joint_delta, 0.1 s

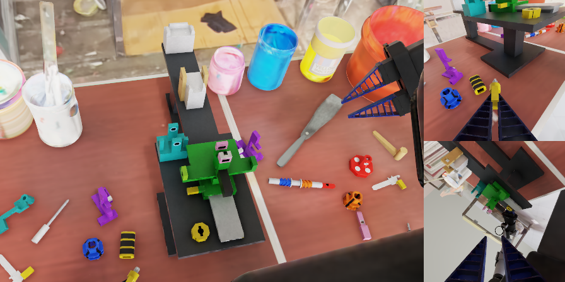R joints -39 -83 33 -91 -141 71 -37, 356 -204 343, 7 80 -60, -75 -36 -55, 25. L joints 12 53 -48 -86 26 -40 96, 232 190 64, 72 -64 -28, -68 -73 -8, 10. Camera 38 198 856, 49 -26 -83, -28 -95 14

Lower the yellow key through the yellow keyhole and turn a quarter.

R500500500500500500500501 L375622414492392468404490
